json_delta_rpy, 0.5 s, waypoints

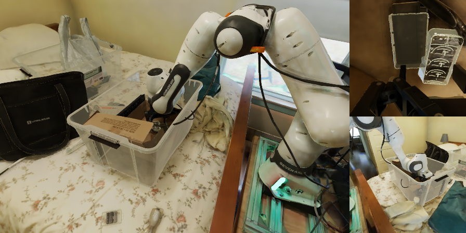R 626 -123 34, 5 -16 -99, 75 66 -7, 66. Camera 211 571 716, 32 -72 -62, -89 -45 5

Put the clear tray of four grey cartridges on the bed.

{"arm": {"position": {"x": 12.9, "y": -4.4, "z": -10.4}, "rotation": {"roll": -0.2, "pitch": -1.6, "yaw": 0.5}}}
